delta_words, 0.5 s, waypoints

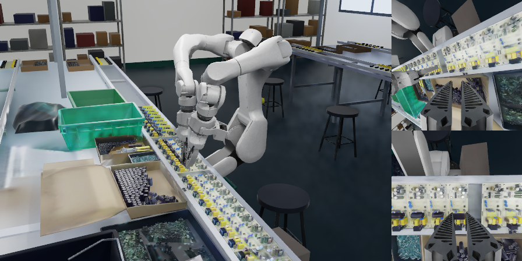R -43 747 1627, -4 100 -4, 35 -2 -94, 34. L -22 636 1411, -22 88 42, 3 43 -90, 26. Camera 826, 0 34 94, 100 0 0

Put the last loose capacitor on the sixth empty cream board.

R right 1 down 6 tipaway 0 close 5 L right 0 tipaway 0 open 1
